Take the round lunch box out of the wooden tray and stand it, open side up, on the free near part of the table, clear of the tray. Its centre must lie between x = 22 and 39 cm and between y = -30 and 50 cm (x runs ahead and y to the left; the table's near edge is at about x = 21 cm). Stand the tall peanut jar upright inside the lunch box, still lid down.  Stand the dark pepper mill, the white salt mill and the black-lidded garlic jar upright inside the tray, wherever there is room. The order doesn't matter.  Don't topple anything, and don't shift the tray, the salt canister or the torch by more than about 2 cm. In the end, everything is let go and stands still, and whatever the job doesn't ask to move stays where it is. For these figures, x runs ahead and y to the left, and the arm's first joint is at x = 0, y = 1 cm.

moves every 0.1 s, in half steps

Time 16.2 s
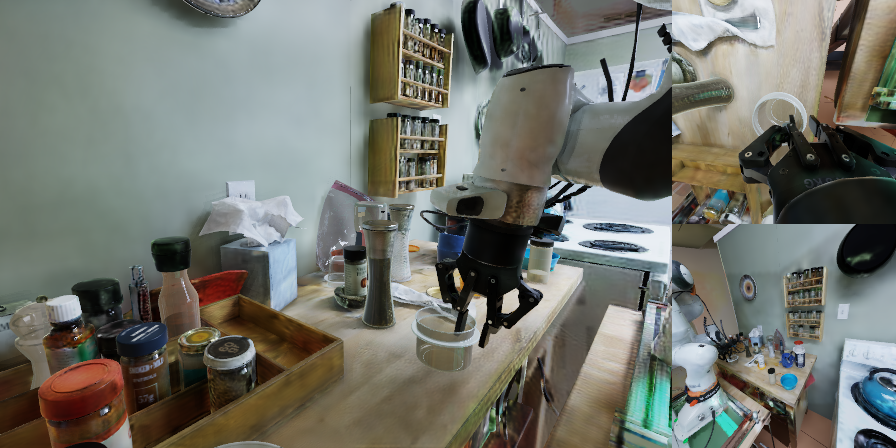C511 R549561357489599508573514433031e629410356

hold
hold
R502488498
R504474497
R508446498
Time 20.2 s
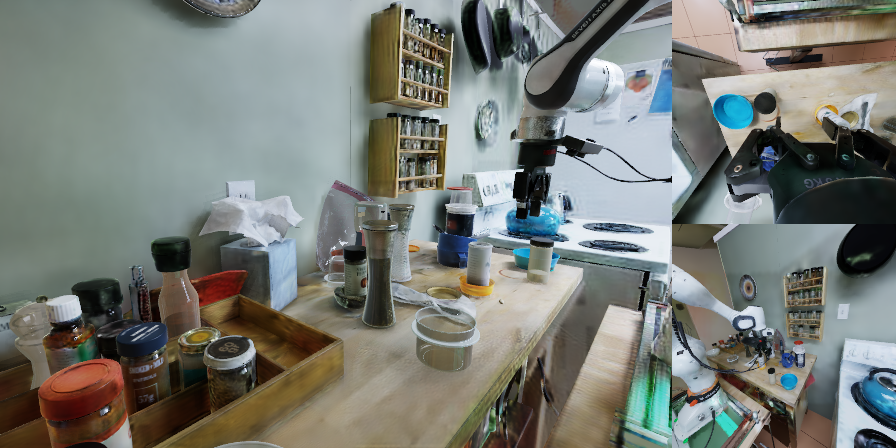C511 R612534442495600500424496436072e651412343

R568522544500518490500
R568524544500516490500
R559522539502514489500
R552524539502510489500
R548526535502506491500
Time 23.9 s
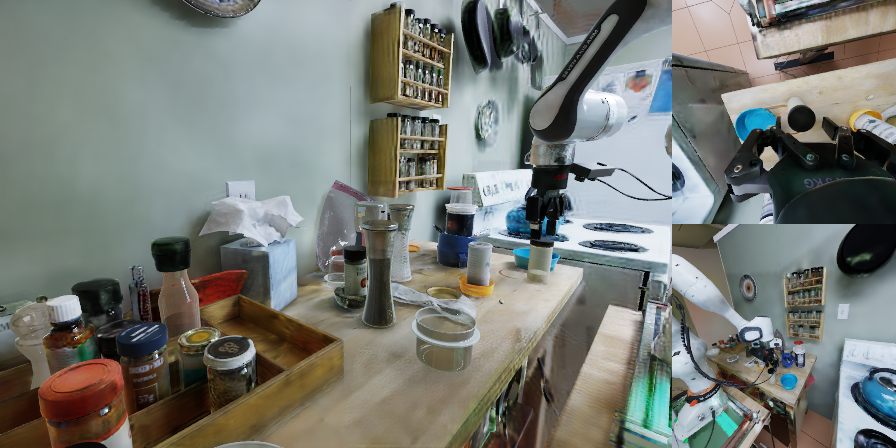C511 R627548450500600501418500443072e645409359

R502536500
R502532500
R500530498
R500530498
R500524498
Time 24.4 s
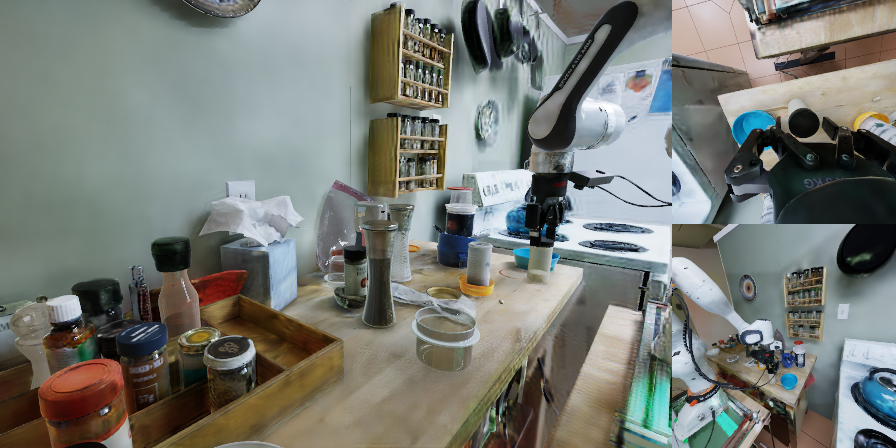C511 R627552450500600501418501443072e644409363

R500518498
R500512498
R498510498
R498510498498498502460
R498510498498498502460
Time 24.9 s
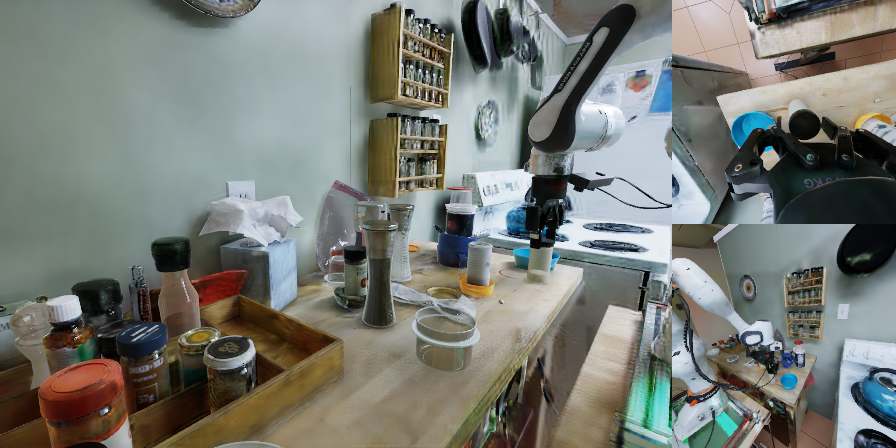C511 R627553450501600501418501443066e643409364

R498510498498498502460
R498508498498498502460
R496504499498498502460
R496506499498498502460
R496506499498498502460
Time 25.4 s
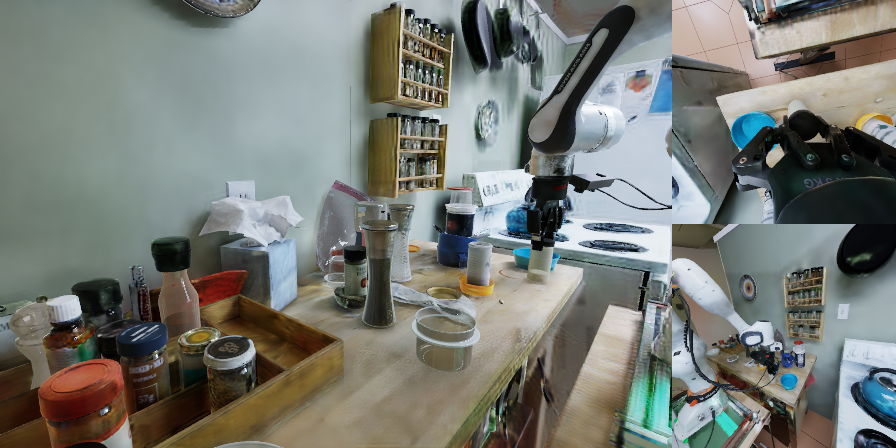C511 R628553450500600501418500443051e644409365

R496506499498498502460
R496506499
R496506499
R496506499
R496506499
R496506499
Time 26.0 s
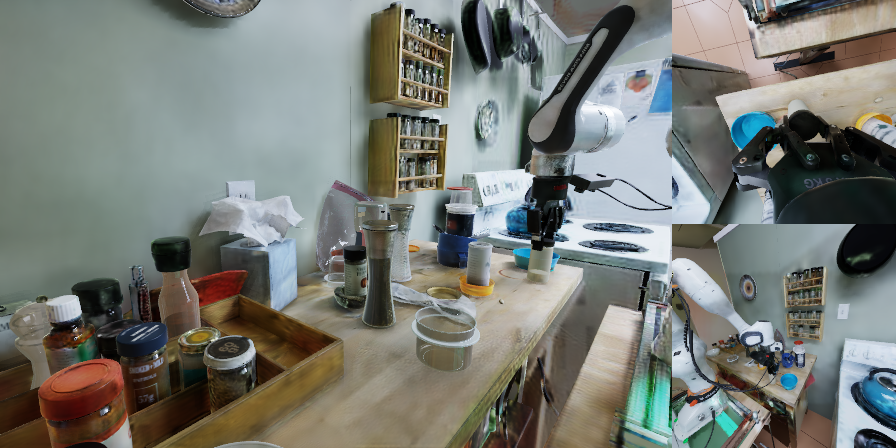C511 R628553450500600501418500443051e644409365

R496506499
R496506499
R496506499
R496506499
R498492498
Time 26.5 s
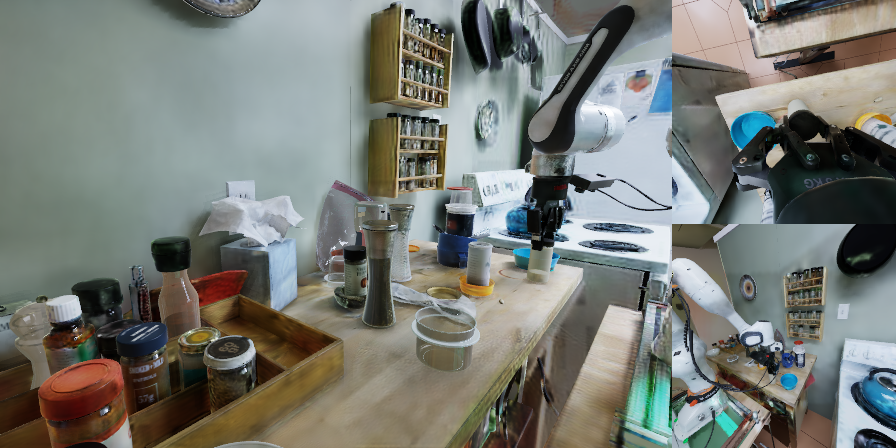C511 R628553450499600501418500443051e644409364

R497478496
R493448495
R489420494
R468384484
R450356475
R436358466502500500490
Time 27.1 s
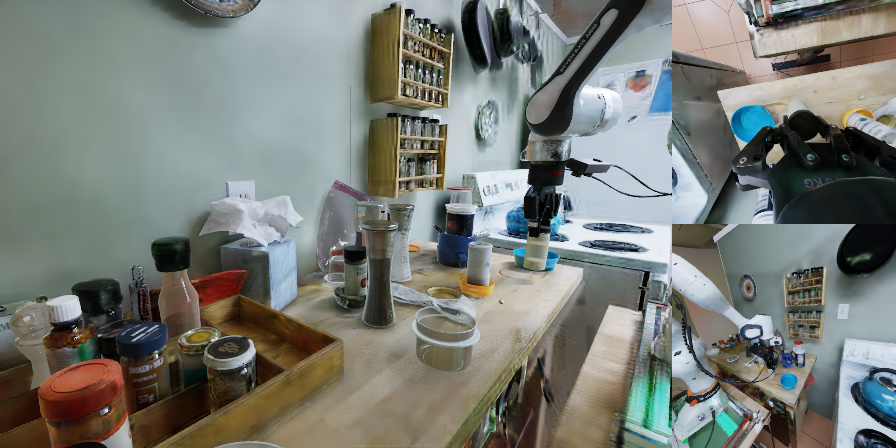C511 R623543449499600499420498441051e647410356

R433370458
R434388454502502498490
R437402451502502498490
R438412453499502496490
R438416453499500496490
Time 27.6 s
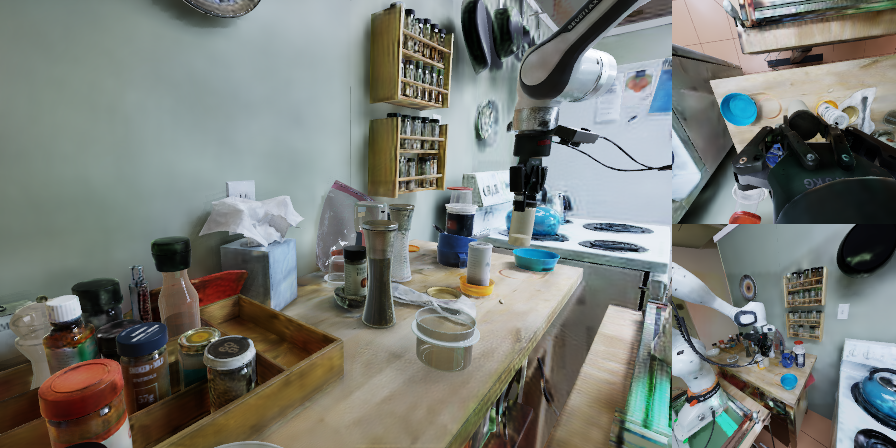C511 R609527443497600500422498438051e652412342

R435420452499500496490
R433424450501500496490
R432430446501500496490
R433436442501498496490
R435446437501498494490
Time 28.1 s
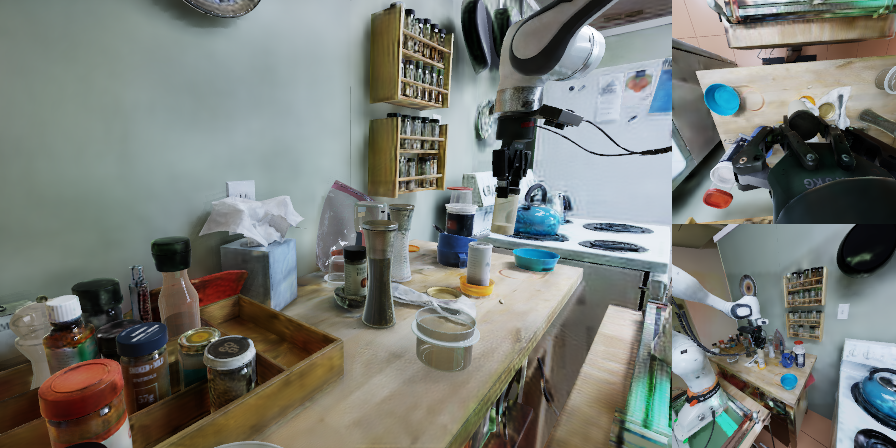C511 R594519434497600500426498433051e655414338

R434454436501498494490
R435462431501498494490
R437468431
R439472428501500496490
R441474428501500496490
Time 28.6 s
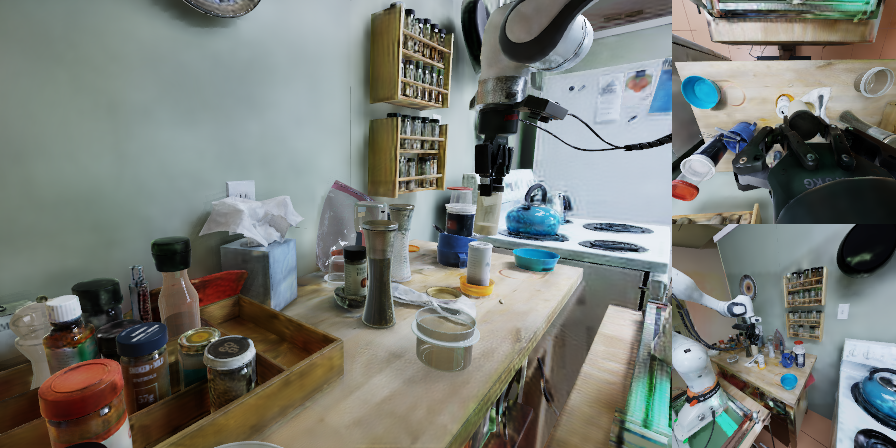C511 R580518422497600499430497429051e657415337

R441474428501498496490
R441476428501498494490
R439476430503498493490
R439478430503498493490
R437480431501498494490
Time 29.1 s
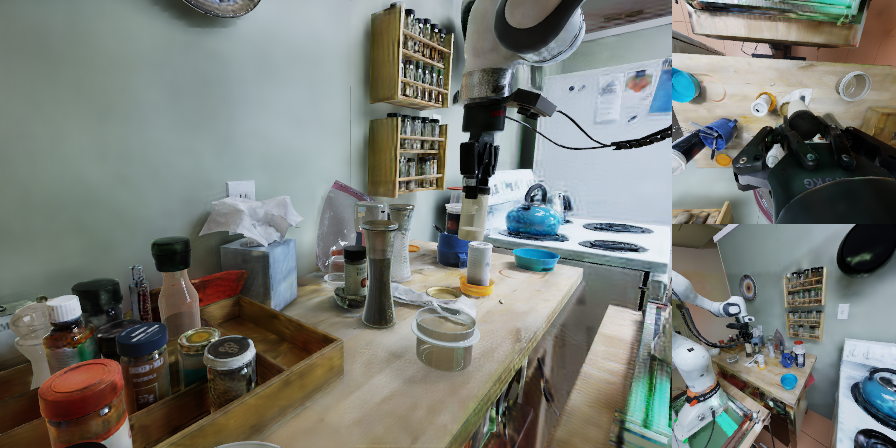C511 R567517409497600500434498425051e657415337

R435482431501500496490
R434484434501500496490
R430484434501498496490
R428486435
R426486435503498495490
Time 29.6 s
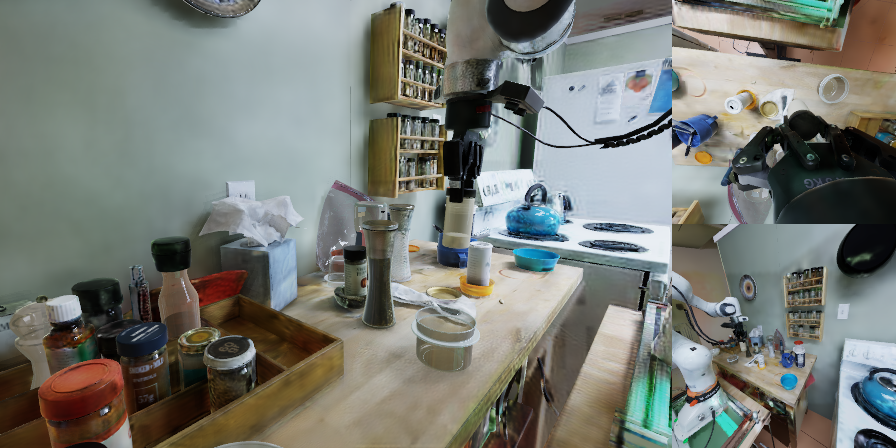C511 R555517396498600499439498421051e655413340

R424488435504498497490
R422488436504498497490
R420488436502498498490
R420488436502498498490
R417488439502498498490
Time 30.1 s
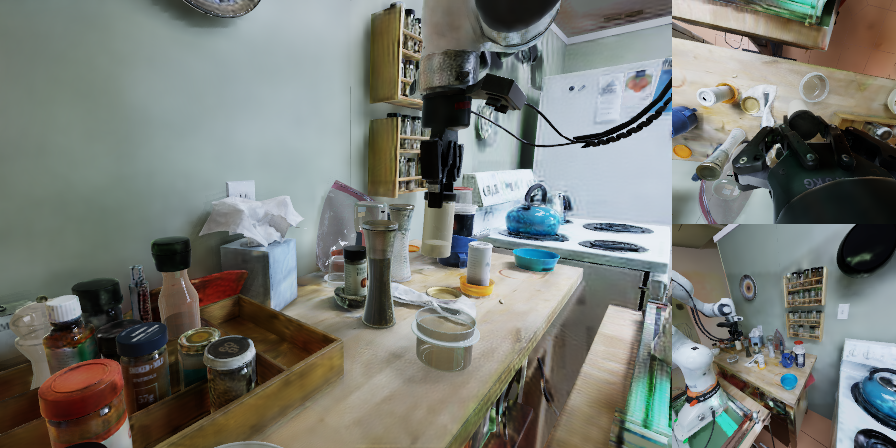C511 R542518383499600499443498418051e648412344

R415488441502498500490
R410490448504498499490
R408490455504498497490
R402492466504498497490
R398494477505496497490
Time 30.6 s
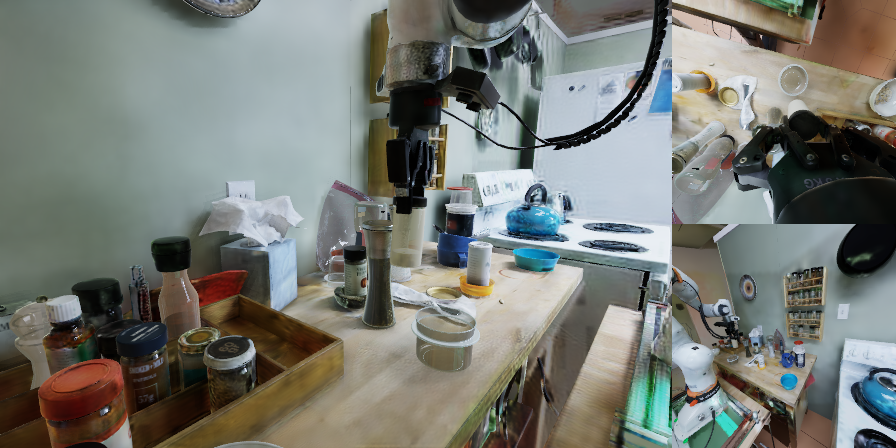C511 R527519372498600497448497415051e638410350

R393496486505496497490
R390498491505496497490
R389498495505498497490
R387498498505498497490
R388500500506498499490
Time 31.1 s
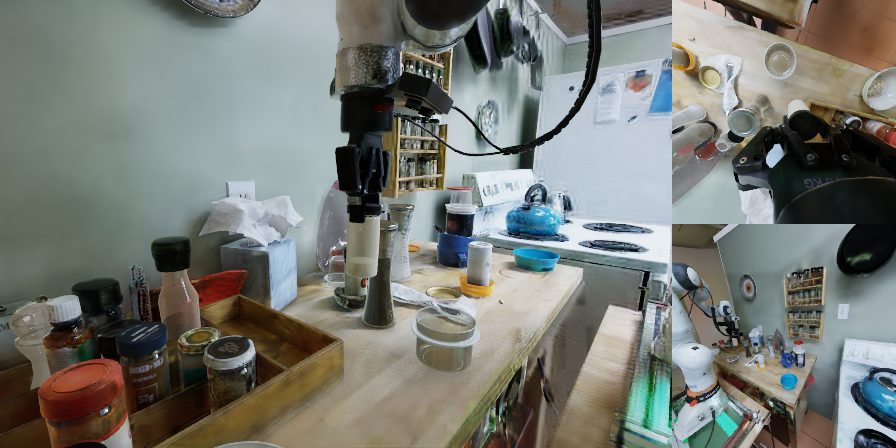C511 R509521368499600498453498412051e622412362

R388500500
R388500500504500499490
R387500498
R389502497504502497490
R394504499505502497490
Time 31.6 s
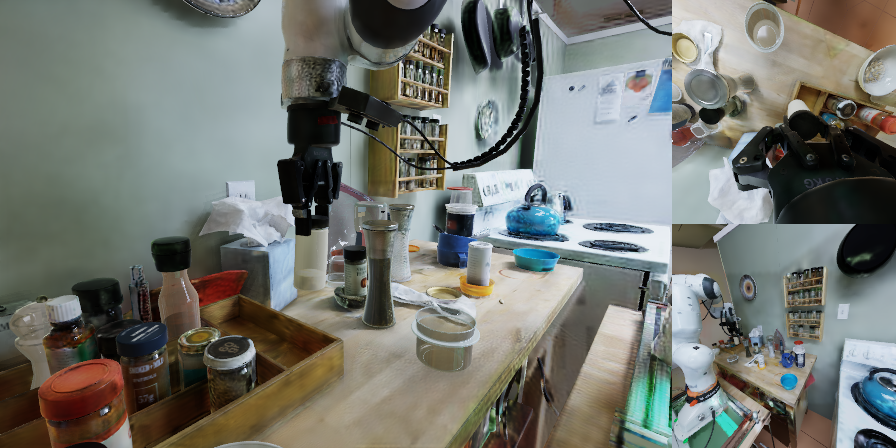C511 R490525366497600497457496410051e605418373

R425496505505504495490
R434498509507504495490
R442498516509506494490
R446496517509506494490
R459490518509506496490
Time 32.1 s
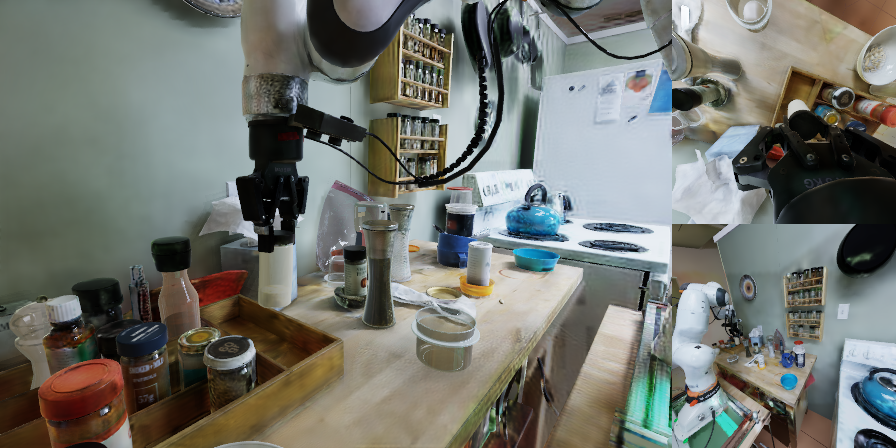C511 R479531363498600496459495409051e594426378

R469492518509508496490
R476492523509508496490
R482492522511508496490
R484490523511508496490
R488488523511508496490
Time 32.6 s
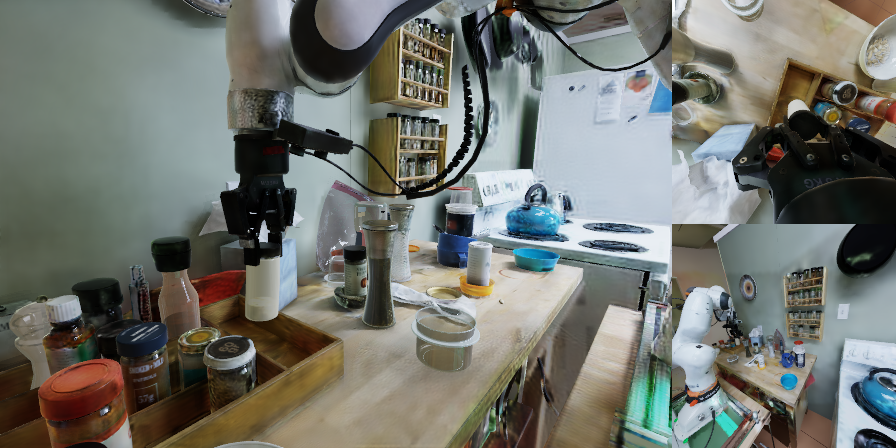C511 R475535363498600495459495409051e589430379

R488486523509508496490
R489484525510508498490
R489484525512508498490
R491480524512506498490
R492476524512506498490
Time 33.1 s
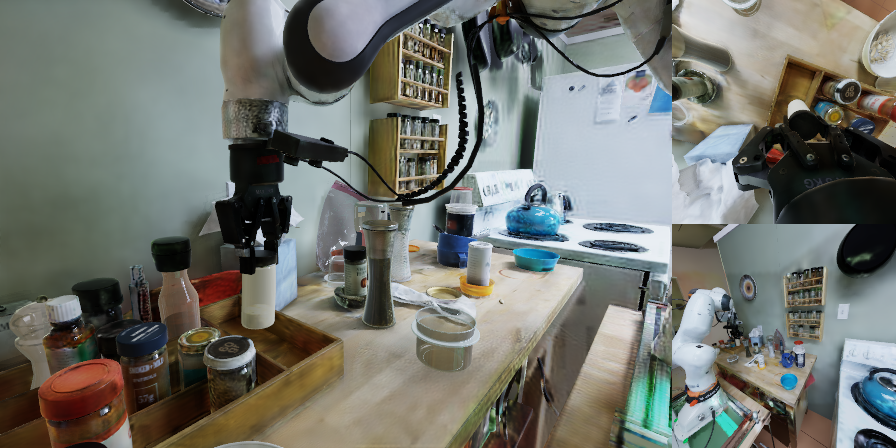C511 R473538363498600495459495409051e587432380

R494472524510508498490
R497470525510508498490
R499468527512508498490
R499468525512508498490
R502472520510506498490
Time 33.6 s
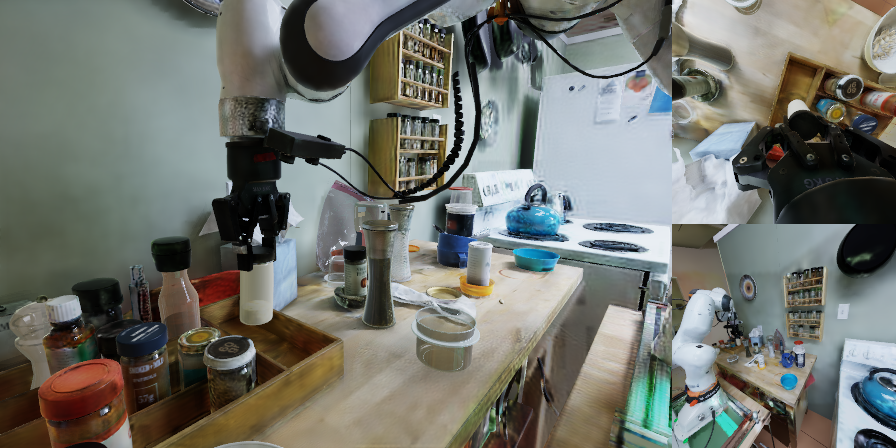C511 R472536364499600498457497410051e586433380

R503478514506504499490
R505486507
R507494505
R509498502
R506500501
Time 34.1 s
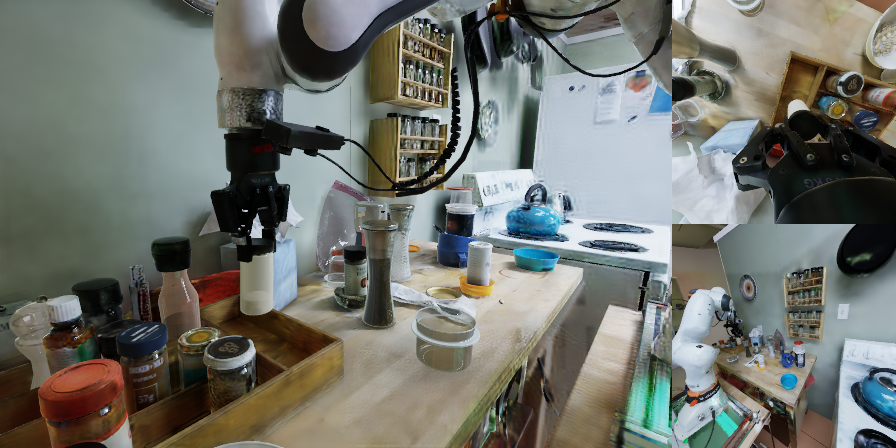C511 R472534366499600500455499411051e587433379

R506502501
R506502499
R506502499
R504502499
hold
hold
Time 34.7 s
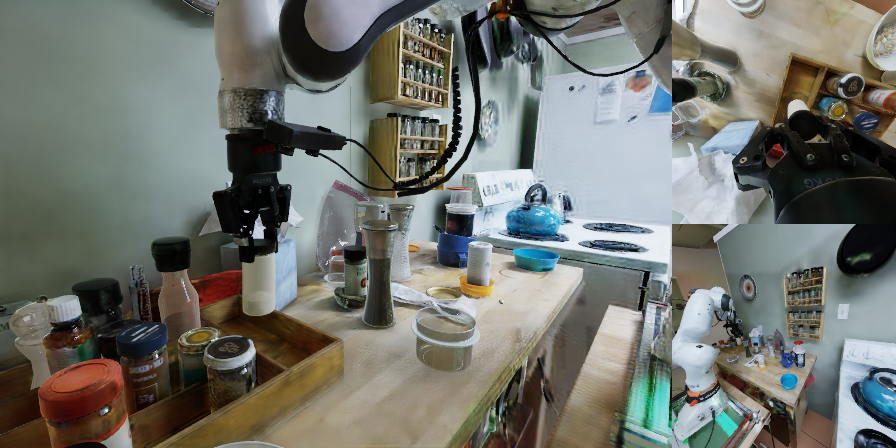C511 R473534365500600500456500410051e587432379

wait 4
R498508500
R498514500
R498528500
R496540499
R493550497
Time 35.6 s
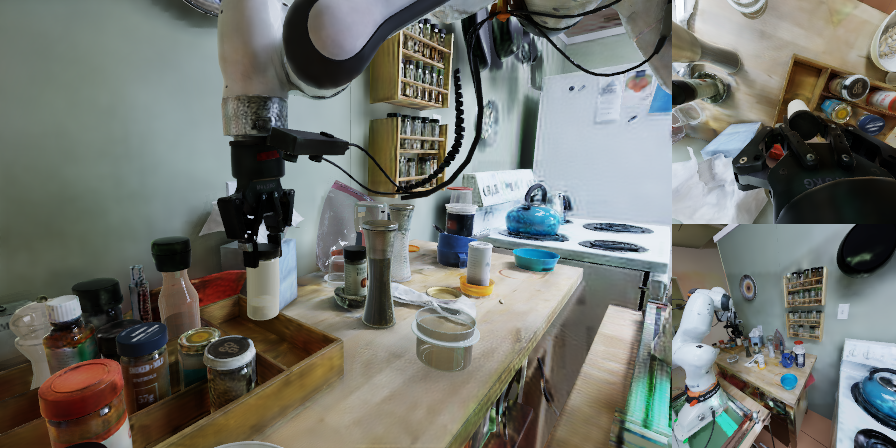C511 R474537366500600500456500410051e587432379

R491556496
R487546494
R486544493
R484540493
R486540493
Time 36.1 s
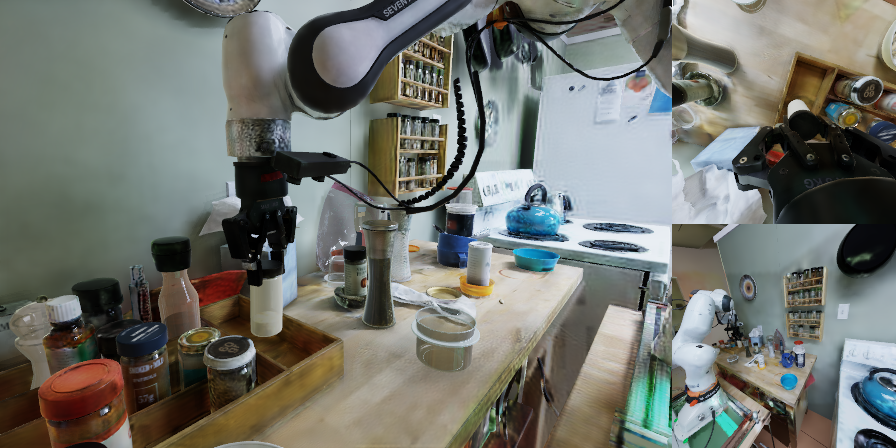C511 R475543366500600500456500410051e586434380

R486538493
R486536493
R486534493
R486532493
R486532493
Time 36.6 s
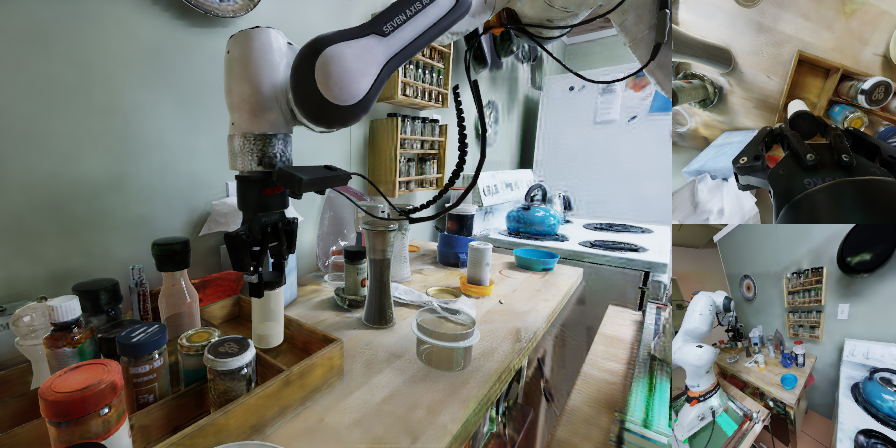C511 R475548366500600500456500410051e584435380

R486526493
R484520493
R484516493
R484512493
R484512493
